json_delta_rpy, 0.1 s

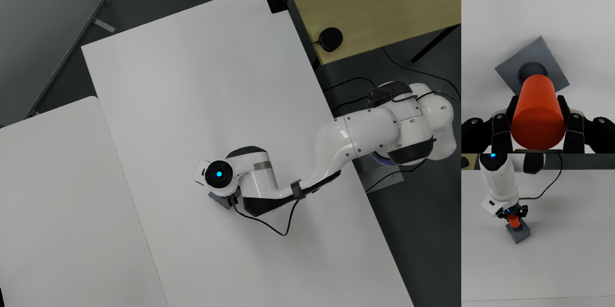R 667 -18 147, -4 3 -100, 4 -100 -3, 46. Camera 687 84 1504, -5 -15 -99, -94 33 0

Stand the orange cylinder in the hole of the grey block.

{"arm": {"position": {"x": 1.2, "y": 2.3, "z": -2.5}, "rotation": {"roll": 0.0, "pitch": 0.2, "yaw": -0.1}, "grip": 0.06}}
